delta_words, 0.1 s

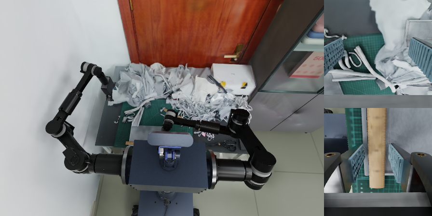R -20 1334 437, -13 99 0, 5 1 100, 35. L -374 1161 759, 1 98 17, 14 -17 97, 82. Camera 1360, -1 87 49, 100 1 0

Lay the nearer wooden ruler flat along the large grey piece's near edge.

R right 0 tipaway 0 open 6 L open 2
